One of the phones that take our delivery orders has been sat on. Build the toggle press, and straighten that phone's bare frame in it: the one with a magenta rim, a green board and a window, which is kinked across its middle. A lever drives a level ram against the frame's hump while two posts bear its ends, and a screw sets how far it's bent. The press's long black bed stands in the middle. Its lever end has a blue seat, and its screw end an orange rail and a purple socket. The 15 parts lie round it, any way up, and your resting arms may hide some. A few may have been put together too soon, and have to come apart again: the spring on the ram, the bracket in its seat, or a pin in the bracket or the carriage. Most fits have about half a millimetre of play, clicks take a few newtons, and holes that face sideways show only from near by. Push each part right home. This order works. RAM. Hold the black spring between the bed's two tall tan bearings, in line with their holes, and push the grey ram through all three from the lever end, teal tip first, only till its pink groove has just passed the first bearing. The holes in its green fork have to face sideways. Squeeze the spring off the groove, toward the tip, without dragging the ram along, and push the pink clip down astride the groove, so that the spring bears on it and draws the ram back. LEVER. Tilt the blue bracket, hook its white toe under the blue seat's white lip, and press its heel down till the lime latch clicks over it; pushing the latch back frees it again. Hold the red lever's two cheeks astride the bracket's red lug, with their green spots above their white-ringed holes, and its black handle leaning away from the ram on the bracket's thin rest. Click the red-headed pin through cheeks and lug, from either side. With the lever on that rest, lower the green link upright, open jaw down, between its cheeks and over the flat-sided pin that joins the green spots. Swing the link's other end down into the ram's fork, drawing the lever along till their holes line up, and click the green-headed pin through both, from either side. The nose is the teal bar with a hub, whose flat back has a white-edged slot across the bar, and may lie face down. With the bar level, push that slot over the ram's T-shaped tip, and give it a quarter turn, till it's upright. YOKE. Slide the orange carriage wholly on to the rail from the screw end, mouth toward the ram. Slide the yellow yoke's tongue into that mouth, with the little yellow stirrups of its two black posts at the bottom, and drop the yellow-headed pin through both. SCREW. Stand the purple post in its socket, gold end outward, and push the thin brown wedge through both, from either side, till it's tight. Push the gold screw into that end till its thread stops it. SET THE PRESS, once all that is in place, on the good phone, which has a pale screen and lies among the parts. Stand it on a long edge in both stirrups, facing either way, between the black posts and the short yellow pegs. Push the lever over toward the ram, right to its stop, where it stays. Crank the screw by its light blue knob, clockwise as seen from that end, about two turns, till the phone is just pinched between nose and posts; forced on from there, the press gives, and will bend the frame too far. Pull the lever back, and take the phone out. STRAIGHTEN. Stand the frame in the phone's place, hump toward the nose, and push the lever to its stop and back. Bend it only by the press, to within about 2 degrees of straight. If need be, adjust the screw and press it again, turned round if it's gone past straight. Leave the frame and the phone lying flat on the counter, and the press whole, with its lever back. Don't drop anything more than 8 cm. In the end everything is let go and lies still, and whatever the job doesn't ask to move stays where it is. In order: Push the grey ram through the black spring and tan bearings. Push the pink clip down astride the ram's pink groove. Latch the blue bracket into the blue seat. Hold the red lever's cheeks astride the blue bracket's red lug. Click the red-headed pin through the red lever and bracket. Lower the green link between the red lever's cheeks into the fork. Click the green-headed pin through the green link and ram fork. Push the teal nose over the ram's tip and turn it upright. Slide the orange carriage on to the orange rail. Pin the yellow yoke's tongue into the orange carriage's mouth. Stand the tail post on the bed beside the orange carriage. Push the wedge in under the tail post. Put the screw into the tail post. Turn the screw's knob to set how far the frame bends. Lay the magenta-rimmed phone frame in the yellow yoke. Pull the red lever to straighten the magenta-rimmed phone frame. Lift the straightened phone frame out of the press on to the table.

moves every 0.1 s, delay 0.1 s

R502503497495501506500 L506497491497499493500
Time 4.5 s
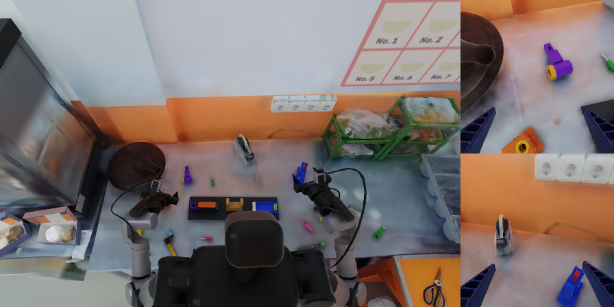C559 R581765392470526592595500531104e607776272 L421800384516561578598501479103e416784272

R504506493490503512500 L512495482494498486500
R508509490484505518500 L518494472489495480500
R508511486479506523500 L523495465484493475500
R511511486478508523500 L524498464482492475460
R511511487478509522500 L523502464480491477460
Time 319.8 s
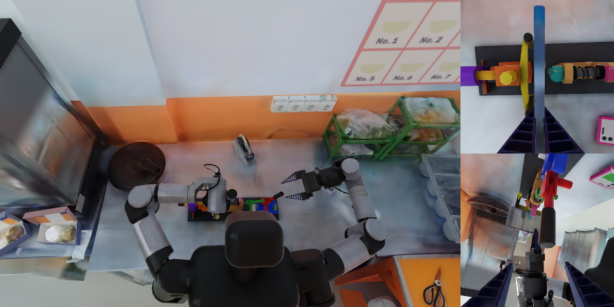C559 R556771370412548491525529408069e620739315 L484788361498596529600503499010e422719336

R477486505522485493515 L522475513500501487490e492489494
R475486507526484493505 L533487518500502480490
R475489508525485494500 L539493518499503476490
R478493507523487495500 L541493520499503474490
R479497508522489496500e497493506 L538493519498503475490
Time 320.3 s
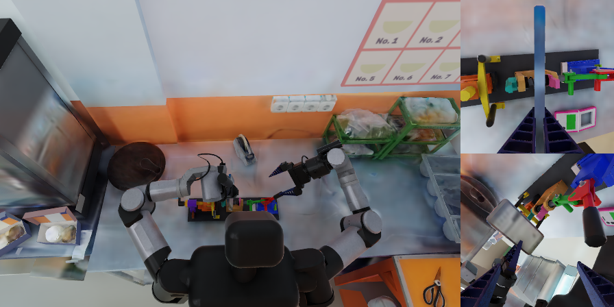C559 R545766374422562493552557436091e616735321 L500778367529592527596471494010e418719333

R479500508522490496500e497495505 L533494518498502477490
R477507508523489495500 L529495515499502478490
R473510509526488496500 L526496513499502478490e496534494
R478511507521491497500 L517497509498501484490e497529495
R484511504514494498500 L511497506498501488490
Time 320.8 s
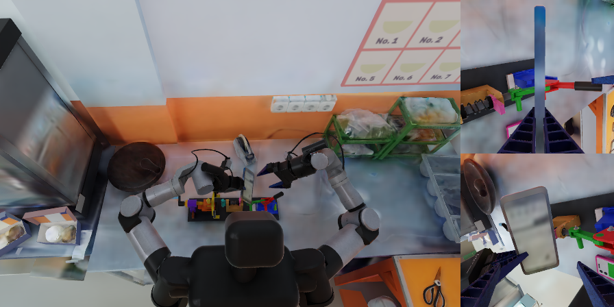C559 R534768380428569507566571476091e614735323 L516776374564574521577436491010e414732331

R489509503509496498500 L506496504500501493491
R492508502507497499500 L502498502
R496504501504499500500 L501497501
R498502499 L501498501
L501498501
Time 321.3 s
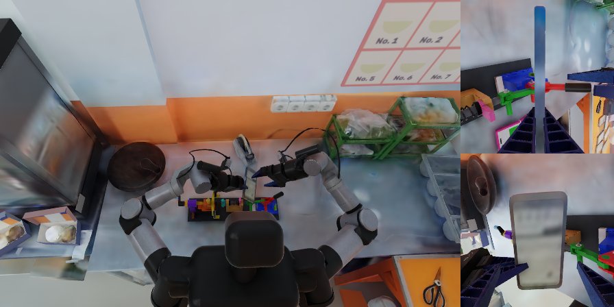C559 R529771381429569513569572490091e614737323 L518776375570569520571431491010e414737330

hold
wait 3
R494507501
R487514501
R484516499
R486513499
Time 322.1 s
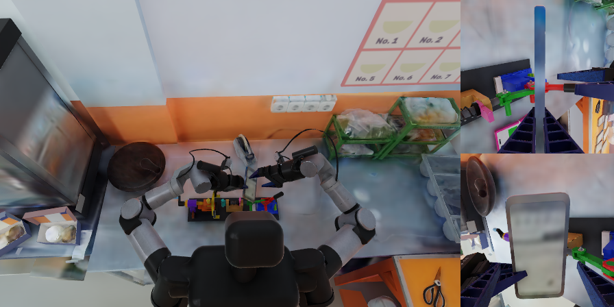C559 R527774382429569514569572490091e613739324 L518776375570569520571430491010e414737330

R489510500
R491508500
R494506500
R496504500
R498502500499500500460
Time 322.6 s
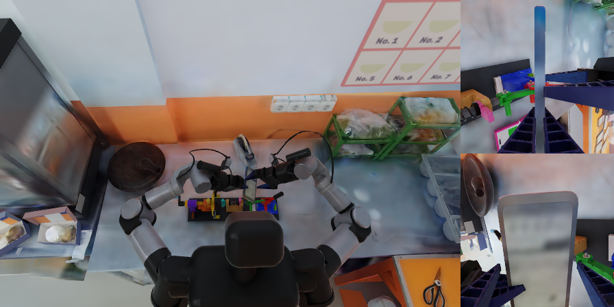C559 R522779382429569514569572490091e610742326 L518776375570569520571430491010e414737330

R499501500499500500460
R499500500500499500460
R499500500500499501460
R499500500500500501460
hold
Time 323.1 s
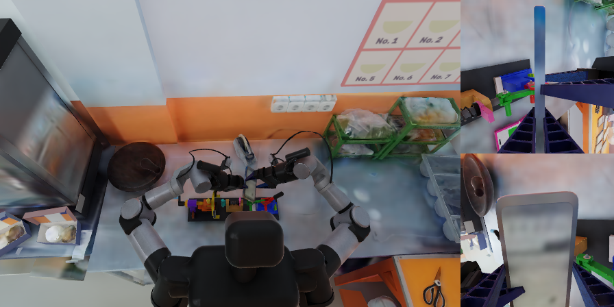C559 R521780382429569513568572490078e610742326 L518776376570569520571430491010e414737330

hold
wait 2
L500499500500500500514
L500499500500500500512
L500500500500500500509
hold
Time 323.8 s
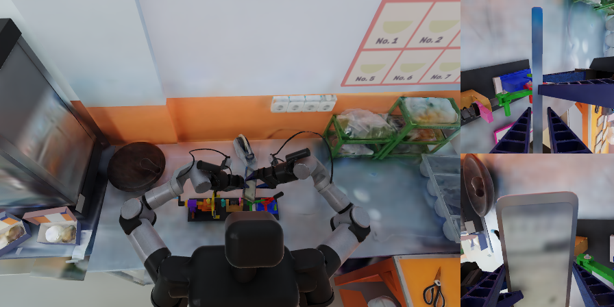C559 R521780382429569513568572490078e610742326 L518775376570568520571430491021e414737330

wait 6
L495495498
L490490497
L486485497
L486485497
R504503505499501498490 L489488498
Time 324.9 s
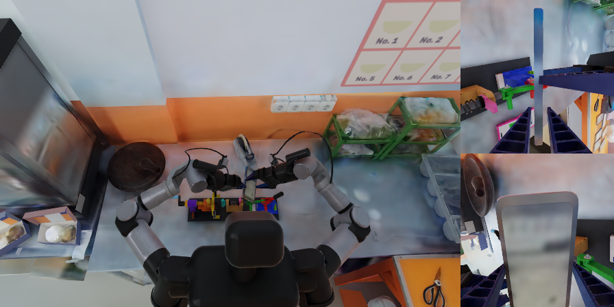C559 R521780382429569513568573490078e610742326 L514771374570569520571430491021e411734328

R508506511498503497490 L492491498
R515513519497506495490 L496496499
R520517524496508493490 L499498500
R527521526494510491490
R532524526494511491490
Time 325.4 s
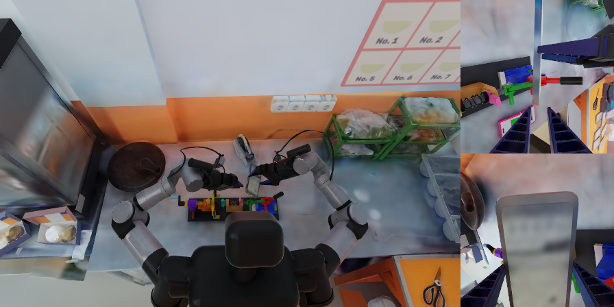C559 R528784390436575516572566480078e608741328 L511769374570569520571430491021e409733327

R536527521494511490490
R538528516493512490490
R540527510494512490490
R543528505494511489490
R543528499494510490490
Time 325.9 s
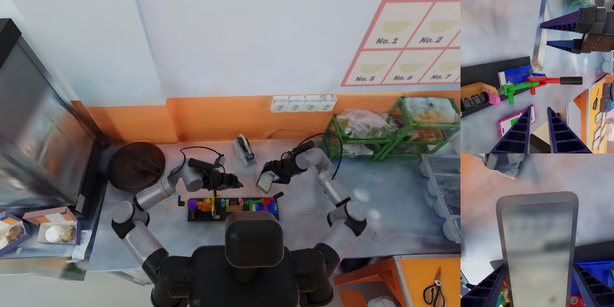C559 R546797399453586519576551459078e607739330 L511768374570568520571430491021e409733327

R541527495494510491490
R541526491494511490490
R541525488494510490490
R542525480494510490490e513505486
R545526474493512489490e516505482
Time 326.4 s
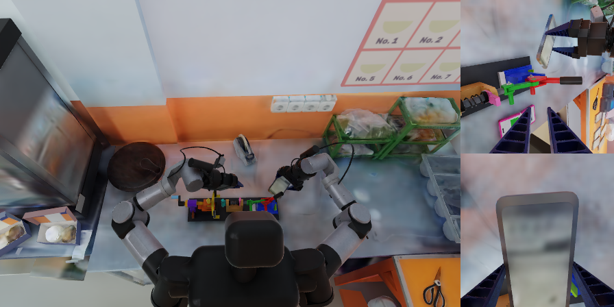C559 R564809396469593517574535442078e610739327 L511768374570568520571430491021e409733327

R543525468493512490490
R541522465494511489490
R539521458493511489490
R535519454493511490490
R528514458495509491490
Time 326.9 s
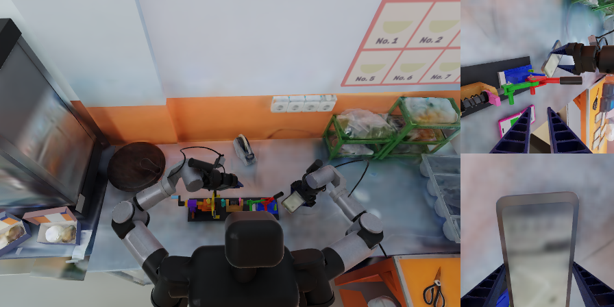C559 R587821377491599509562512422078e619738315 L511768374570568520571430491021e409733327

R521510462495507492490
R513506473496504494490
R511505479497503496490
R507503489499502498490
R505502496
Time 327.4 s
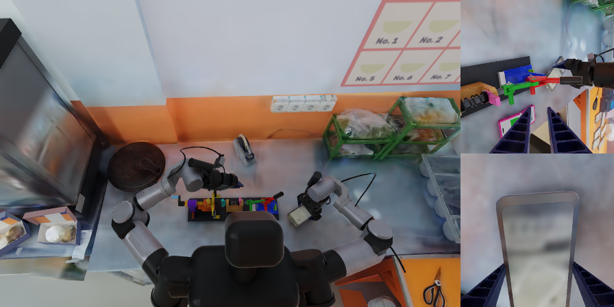C559 R593825363501600503554502416078e624734308 L511768374570568520571430491021e409733327

R503501499
R503501499
R503501499
R503500499
R503500498
R502501499e500505499
R500501499e499505499
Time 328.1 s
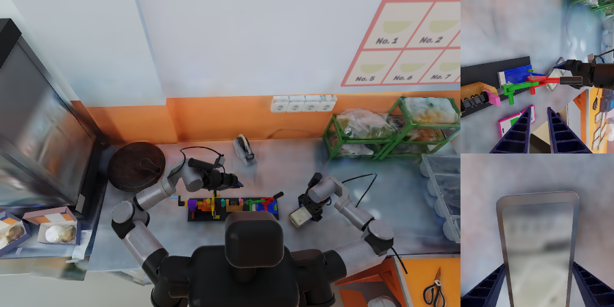C559 R595825362502600503554501416078e625734308 L511768374570568520571430491021e409733327

hold
hold
hold
hold
R500502500
R500506500499500499490
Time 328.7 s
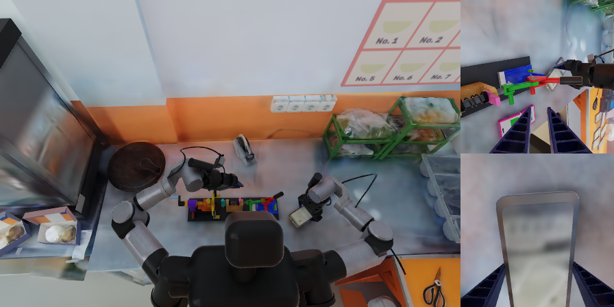C559 R595825362502600503554501416078e624735308 L511768374570568520571430491021e409733327

R500507499
R499506499
R500506500499499499490
R500507499
R500505500
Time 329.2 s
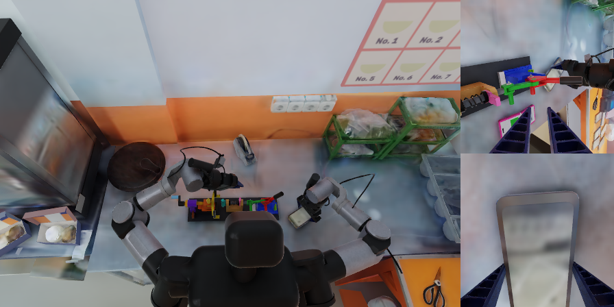C559 R594828361503600501554499416078e624737309 L511768374570568520571430491021e409733327

R500505500
R500504500
R501504500
R501503499
hold
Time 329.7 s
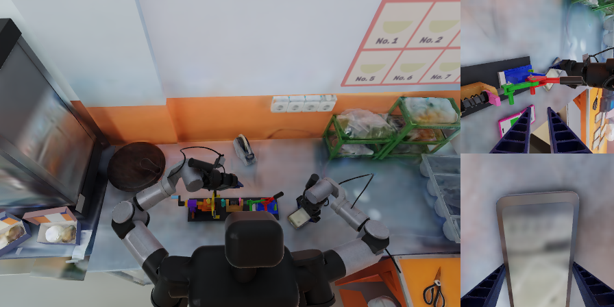C559 R594830362504600501554499416078e623738309 L511768374570568520571430491021e409733327

hold
hold
R500501500500500499514
R500501500500500499509
R500500499500500500507
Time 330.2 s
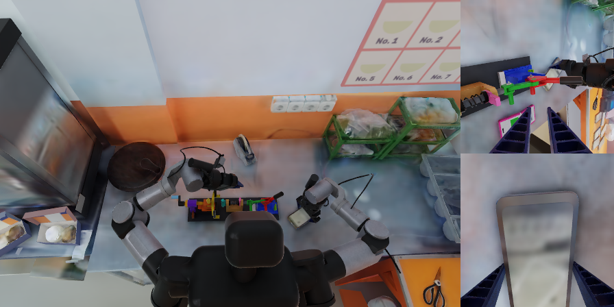C559 R594830362504600501554499416083e623738309 L511768374570568520571430491021e409733327

hold
hold
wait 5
R500493501
R500485500
R497476498500501500500
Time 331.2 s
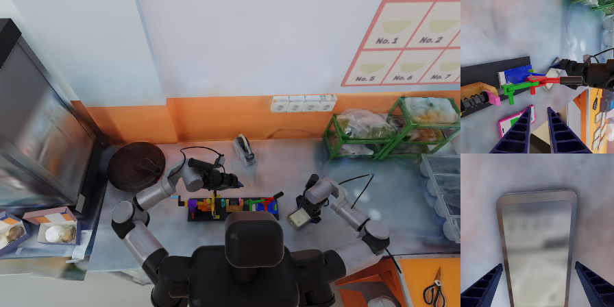C559 R594829361504600501554499416087e623738309 L511768374570568520571430491021e409733327

R494472495499502502500
R477482480497510509500
R462493466495518514500
R456500458494518516500
R457499459494518516500
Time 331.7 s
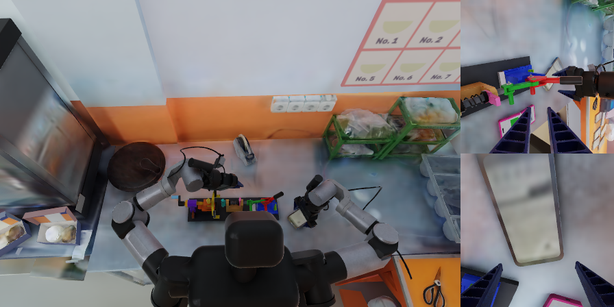C559 R582820352489599498537502407087e627731303 L511768374570568520571430491021e409733327

R457499458494519517500
R456499458494519517500e508490474
R464500462494515514500e506494479
R469499468495512511500
R479499478497509508500
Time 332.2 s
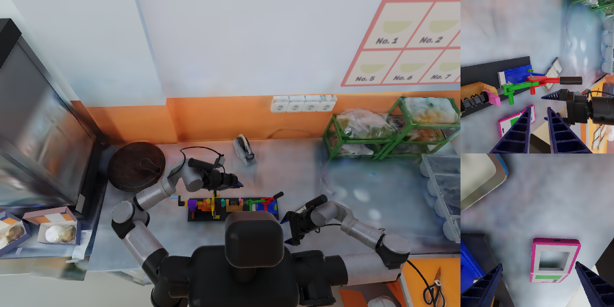C559 R561819335461592498507500400087e630726292 L511768374570568520571430491021e409733327

R485500483498506506500
R493501491498504503500
R498500496
hold
hold
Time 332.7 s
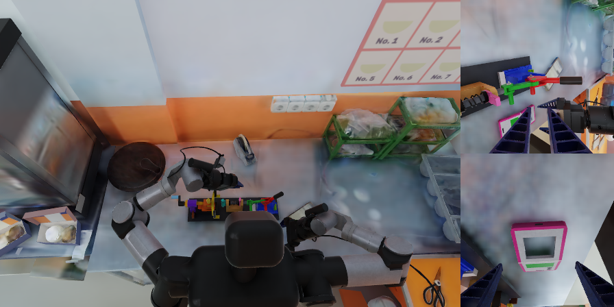C559 R554819329453588499496497400087e631724289 L511768374570568520571430491021e409733327

hold
R497510499501499500500
R493519498502499500500
R490519496
R491516497
R493513499
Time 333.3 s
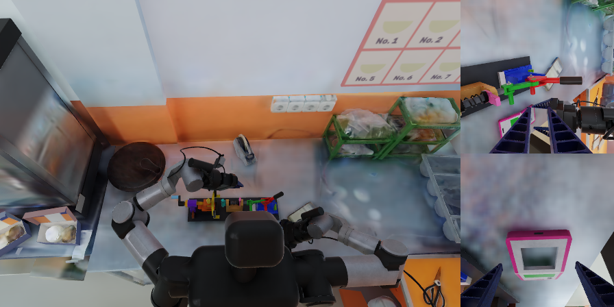C559 R551825328453588501497499400087e631731289 L511768374570568520571430491021e409733327

R495511499
R496508500
R497506499
R499503499
R500502499
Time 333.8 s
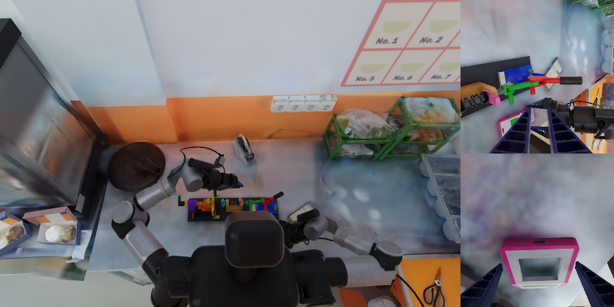C559 R549829328453588501497499400087e630737289 L511768374570568520571430491021e409733327

hold
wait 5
R501500500500500500460
R501500500501500500460
R500500500501500500460
R500500500500500500460
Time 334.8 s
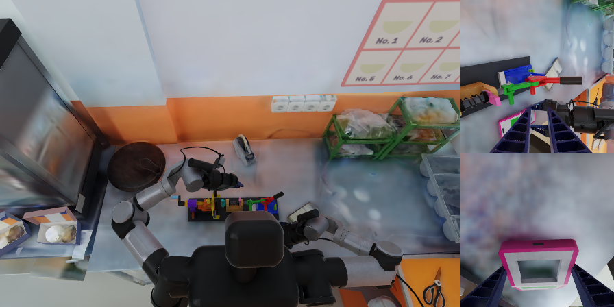C559 R549829328453588501497499400074e630737289 L511768374570568520571430491021e409733327

R500500500500500500460
hold
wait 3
R500493500 L495489499
R500487500 L491478498
R491478502497503504490 L486464497
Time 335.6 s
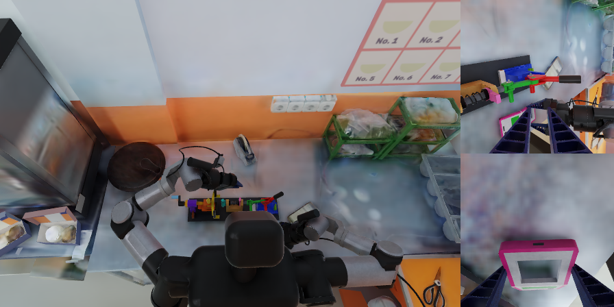C559 R549828328453588501497499400074e630737289 L510766373570569519571430491021e408731326

R483472504493507507490 L482456496
R470472509488512513490 L481451497
R460474510484516518490 L481451498
R459475511482518519490 L484458498
R461473510481518518490 L486465499e500490499
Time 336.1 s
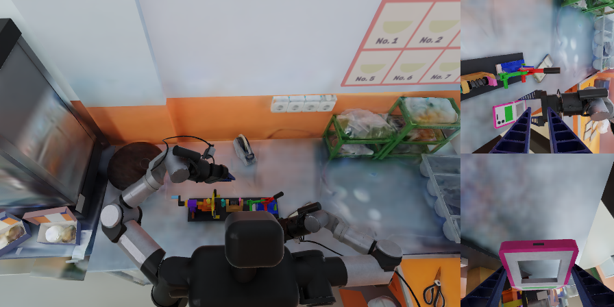C559 R537816330437578496482480404074e629738290 L502746371570569519571430491021e405721324

R462472510482519519490 L490476499e501495501
R462471510482519519490e493526490 L494482500
R465472508481518519490 L497492500
R465471510482518519490 L499497501
R468475510482517518490
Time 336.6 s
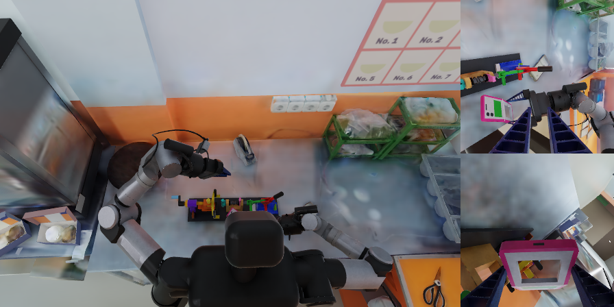C559 R516800336411546501466437430074e625752287 L497734370570568520571430491021e405718323

R469477508483516517490
R471480510484516516490
R471481511485515517490
R471484514485514516490
R472486516484514516490
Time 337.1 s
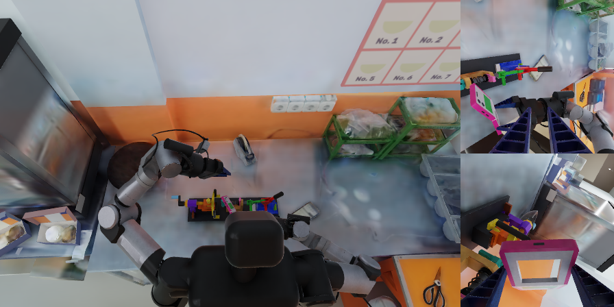C559 R500789343404520520474411462074e618764283 L497734371570568520571430491021e405718323

R472489518485514515490
R473493520485514515490
R476496519488512513490
R479499518489510511490
R484500515491507508490
